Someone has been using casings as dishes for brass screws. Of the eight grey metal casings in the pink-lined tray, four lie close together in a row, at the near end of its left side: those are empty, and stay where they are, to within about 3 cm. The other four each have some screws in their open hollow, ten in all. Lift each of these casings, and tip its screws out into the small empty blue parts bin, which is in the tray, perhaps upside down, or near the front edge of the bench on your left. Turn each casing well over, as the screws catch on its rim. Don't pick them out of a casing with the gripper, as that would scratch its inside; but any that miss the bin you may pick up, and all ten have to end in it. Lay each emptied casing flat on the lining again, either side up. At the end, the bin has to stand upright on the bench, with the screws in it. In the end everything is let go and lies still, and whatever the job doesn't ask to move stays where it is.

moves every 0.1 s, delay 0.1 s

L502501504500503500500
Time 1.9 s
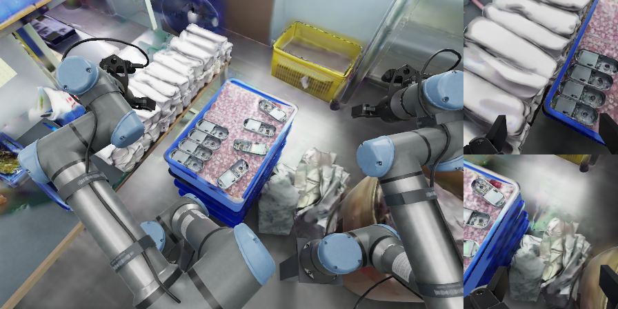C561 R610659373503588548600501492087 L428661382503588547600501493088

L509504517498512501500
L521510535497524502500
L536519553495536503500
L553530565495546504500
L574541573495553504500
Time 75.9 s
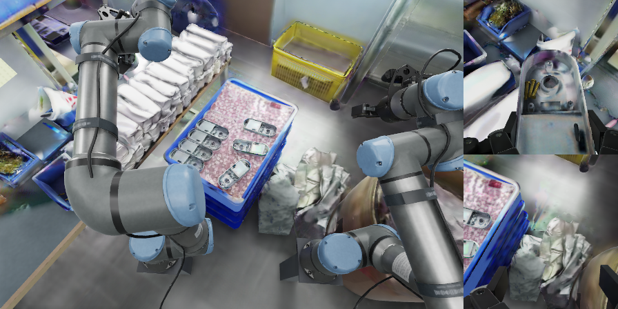C561 R610659373503588548600501492087 L399648409436577498475482595066

L437540438505474480490
L443538435507473480490
L450537434509472480490
L457534435511472481490
L465532437512471482490
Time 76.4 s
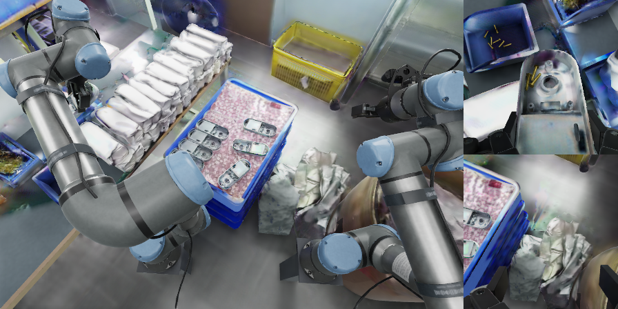C561 R610659373503588548600501492087 L372666381467593486434488574066

L471529441514471484490
L476526446515472485490
L480523450517473487490
L483519455517474489490
L485516461516475491490
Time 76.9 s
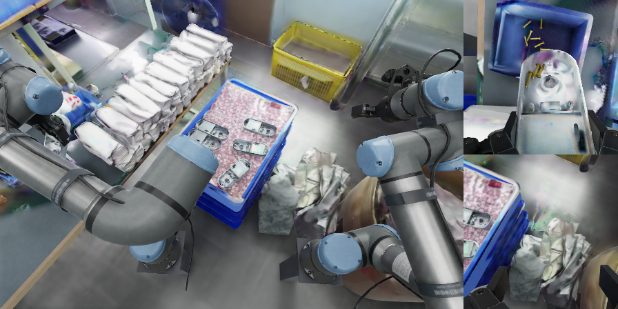C561 R610659373503588548600501492087 L360678357494600501407494536066

L486512466515477493490
L488510470515478495490
L490507474513481497490
L491505479512484497490
L492503484509487498490
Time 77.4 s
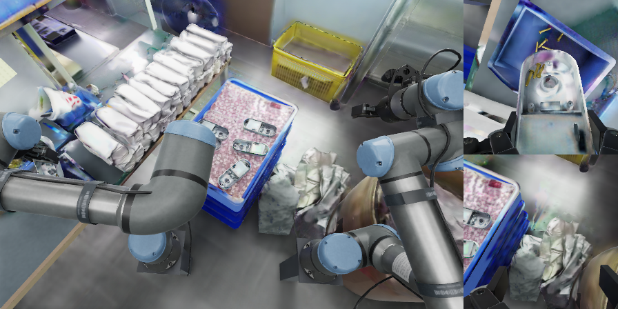C561 R610659373503588548600501492087 L354682344499598521400499504066

L494502488507490499490
L497501493504494500490
L498500497502498500490
hold
hold
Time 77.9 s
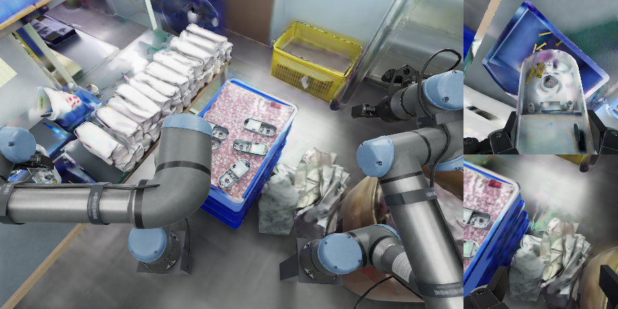C561 R610659373503588548600501492087 L352683340499596527400500495066

hold
hold
hold
hold
L501499501508500501490
L500499502517500502490
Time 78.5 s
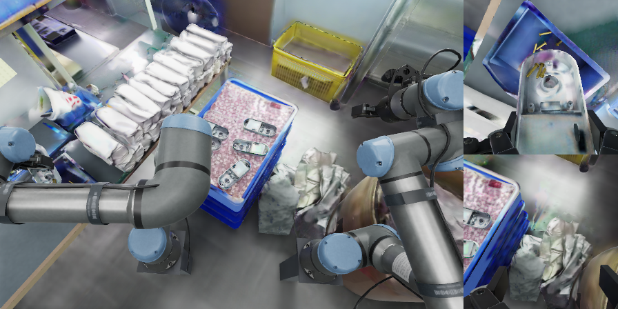C561 R610659373503588548600501492087 L352683341499596529400500495066

L500499501523499502490
L499500501523499502490
L500500501522500502490
L500500501523500502490
L500499501523500502490
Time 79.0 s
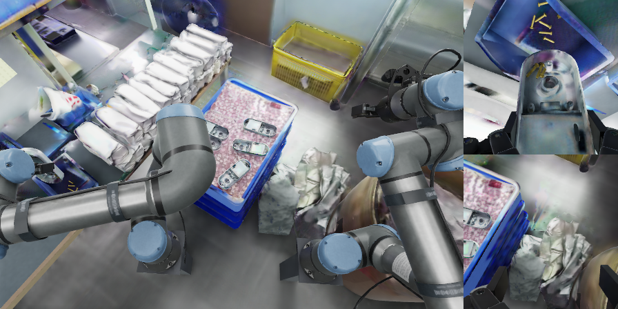C561 R610659373503588548600501492087 L352683341497579561400500495066

L500499501523500502490
L500499502523500502490
L499499501523500502490
L499499501523499502490
L499499500522500502490
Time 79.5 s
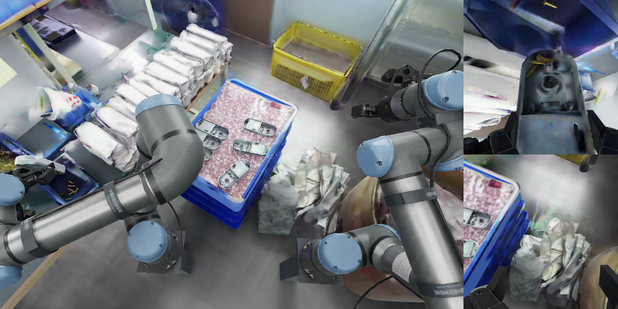C561 R610659373503588548600501492087 L352682342495553585400500495066

L500499500522500502490
L499499500523500502490
L499499500523499502490
L499499500523500501490
L500499500514500501490
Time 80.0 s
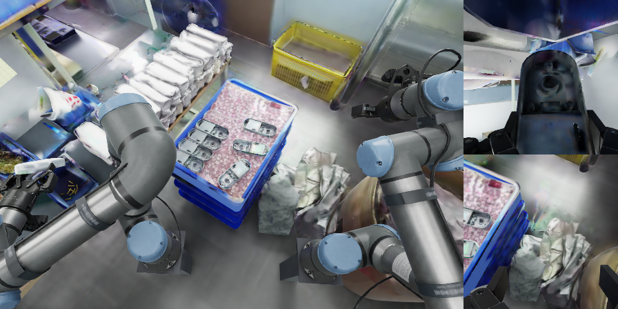C561 R610659373503588548600501492087 L352681342495520598400500494066

L500500500506500500490
hold
hold
hold
L499501499492500499490
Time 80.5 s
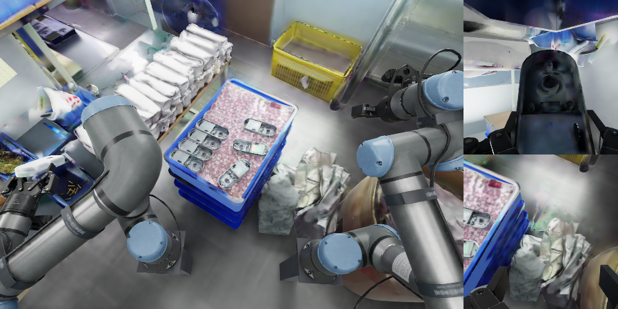C561 R610659373503588548600501492087 L353681342495514599400500495066

L499502499484500499490
L500502500477500498490
L501502500477500498490
L501501500477500498490
L501501499477500498490
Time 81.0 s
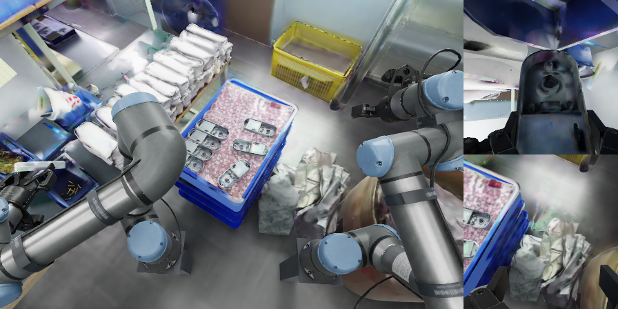C561 R610659373503588548600501492087 L352682342495543590400500494066

L500501499477500498490
L500501499477500498490
L500501499477500498490
L501501499477500498490
L500501499477500498490
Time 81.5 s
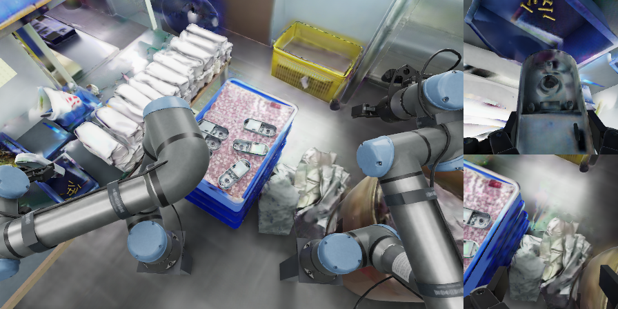C561 R610659373503588548600501492087 L352683341496573568400500494066

L500501499477500498490
L500501498477500498490
L500501498477500498490
L500500498477500498490
L500500499477500498490
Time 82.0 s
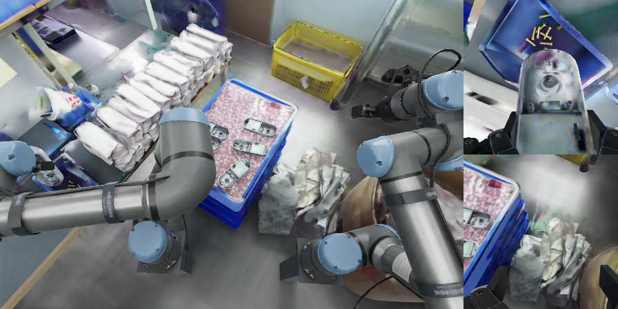C561 R610659373503588548600501492087 L353683341498592538400500495066

L500500498477500498490
L499501498477500498490
L499500498477500498490
L499500498477500498490
L500500498477500498490
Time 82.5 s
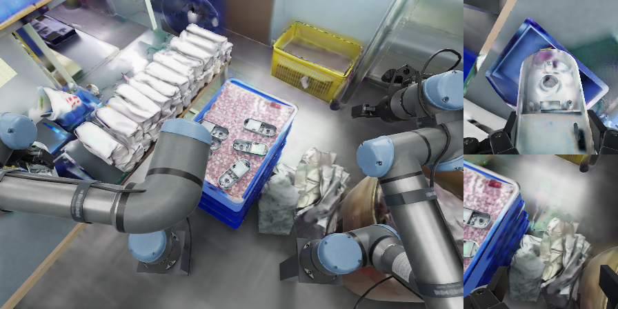C561 R610659373503588548600501492087 L353683340500600503400500495066

L500500498477500498490
L500500499485500499490
L500500500493500499490
hold
hold
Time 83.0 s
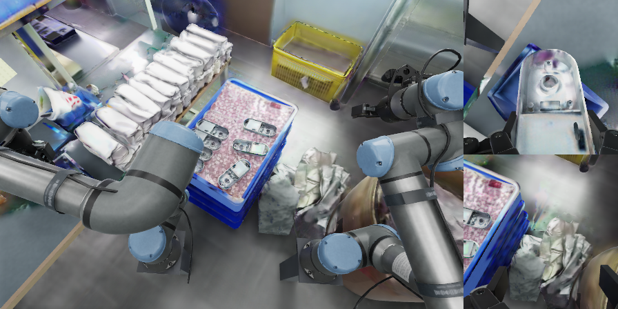C561 R610659373503588548600501492087 L353683339501598482400500494066

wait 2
L500499503500501501490
L500496509499504501490
L501492519498509501490
L502488530496515501490
L506486541495520502490
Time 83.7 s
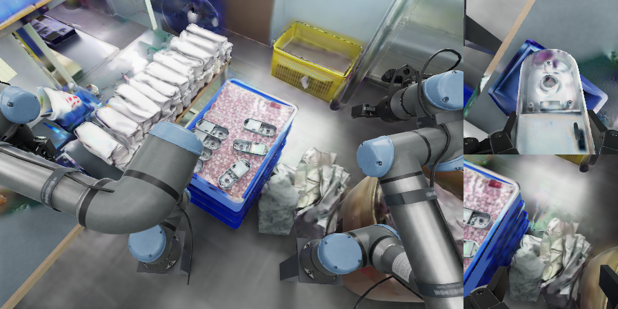C561 R610659373503588548600501492087 L353681345498598480400499504066

L509482552494524503490
L515479562494527504490
L521477570493531505490
L530476577493533506490
L539475582492535507490
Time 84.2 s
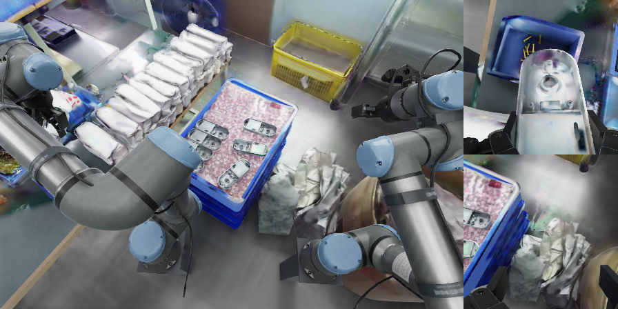C561 R610659373503588548600501492087 L361671373481595475411495546066

L550474586492536507490
L561474588492537508490
L573473587493537509490
L584474583494537510490
L594475576495537510490
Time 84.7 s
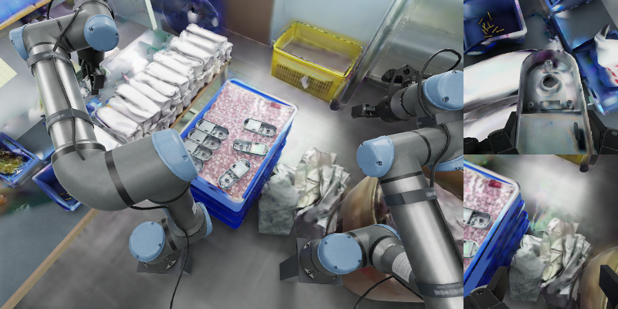C561 R610659373503588548600501492087 L391659411456588483452492587066

L601477567496536509490
L605478558496534509490
L605479547497531509490
L602481537498528509490
L595484526499525508490
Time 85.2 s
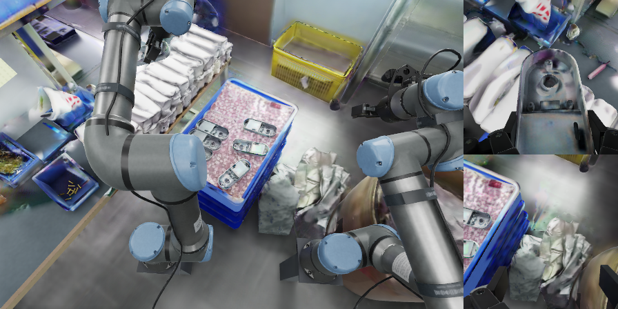C561 R610659373503588548600501492087 L438649435441580507502494600066

L585487518499521507490
L571490511499517506490
L553492507500513505490
L532495504500508503490
L514498502500504501490
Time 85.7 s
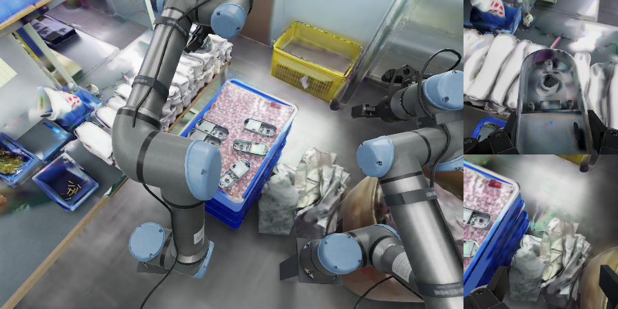C561 R610659373503588548600501492087 L468644439438575522528495596066

L503500501
hold
hold
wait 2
L506506506500501501490
L524524522500504502490
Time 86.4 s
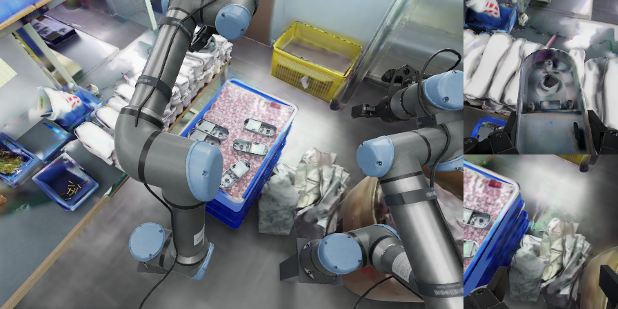C561 R610659373503588548600501492087 L469645440438575523529495596066

L551552544500508503490
L579583561500512504490
L602609564500515505490
L572577540500511504490
L580589532500512504490
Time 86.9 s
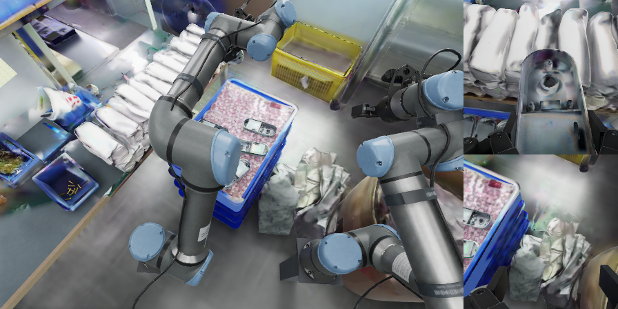C561 R610659373503588548600501492087 L503679461438571534545497589066

L592607525501514505490
L583598520501512504490
L578598507501511504490
L577602497501512504490
L569592496501511504490
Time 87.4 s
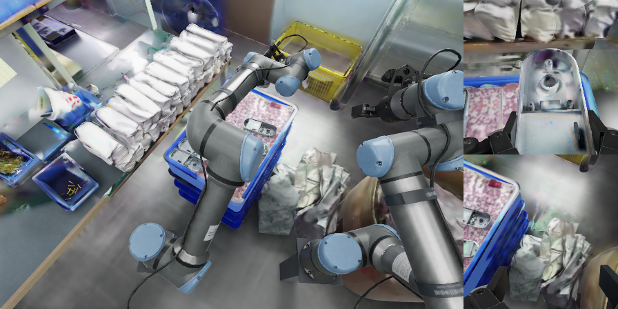C561 R610659373503588548600501492087 L539722467442567546561499579066

L554579489501509503490
L543567487501507503490
L545569485500507503490
L520531492500503502490
L505508498
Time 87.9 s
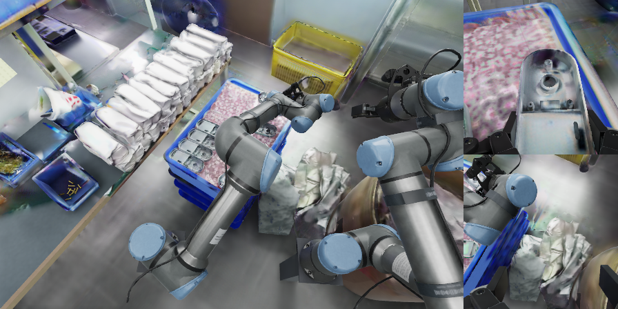C561 R610659373503588548600501492087 L558750461445564553569500572066

hold
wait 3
L500507500
L500513500
L500517500
L500518500
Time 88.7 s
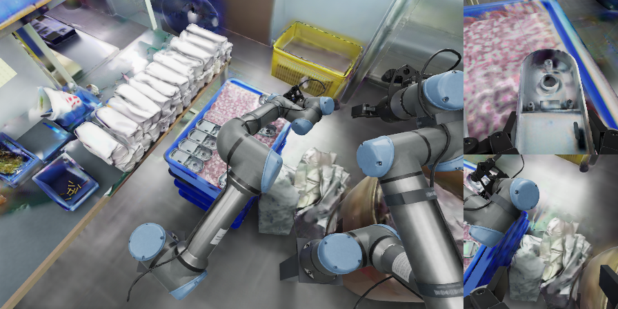C561 R610659373503588548600501492087 L558753461444564553569500572066

L500518500
L500518500
L500512500
L500508500
L500505500
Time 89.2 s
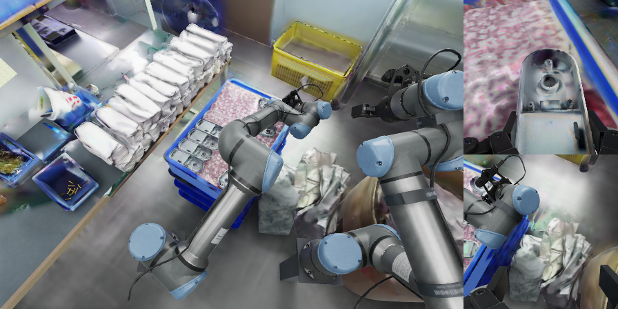C561 R610659373503588548600501492087 L558760461444564553569501572066

L500504500500500500521
L500503500500500500521
L500501500500500500521
L500501500500500500516
L500479500
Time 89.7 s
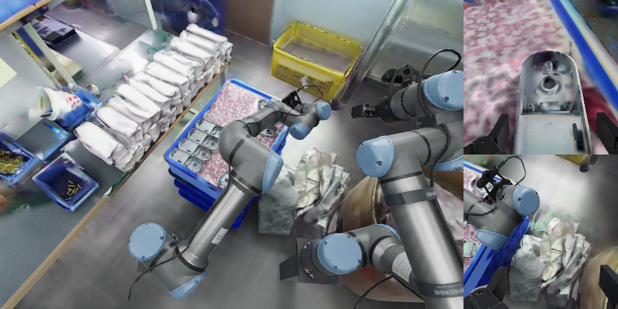C561 R610659373503588548600501492087 L558761461444564553569501572087

L500457500
L500438500
L501435501
L501436500
L501436500
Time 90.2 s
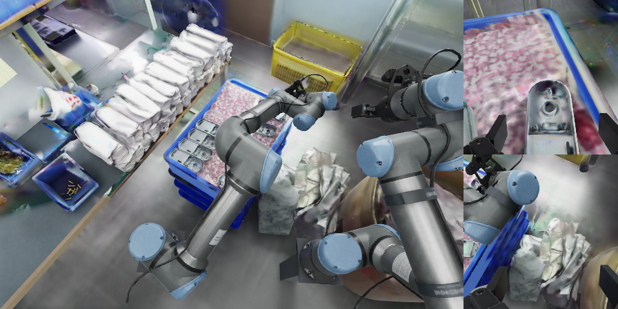C561 R610659373503588548600501492087 L558739461444564553569501572087

L500457500
L500479501
L500497500
L500498500
hold
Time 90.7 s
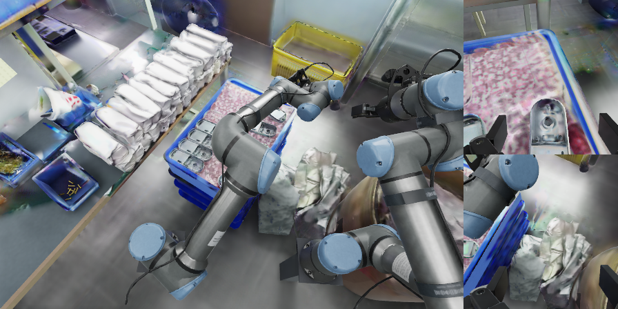C561 R610659373503588548600501492087 L558729461444564553569501572087

L500498500
L500498500
L500498500
hold
hold
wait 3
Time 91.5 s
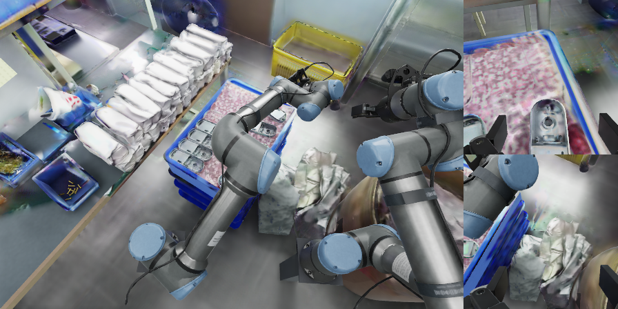C561 R610659373503588548600501492087 L558728461444564553569501572087

hold
hold
hold
hold
hold
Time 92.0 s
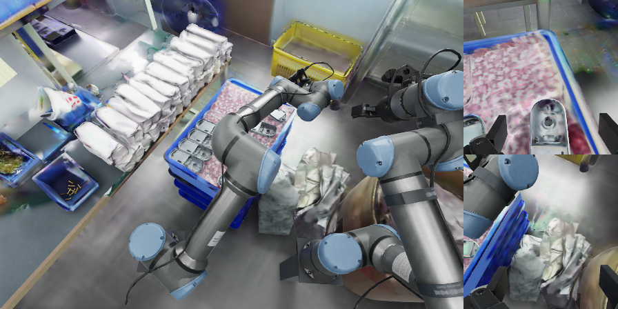C561 R610659373503588548600501492087 L558728461444564553569501572087

hold
hold
hold
hold
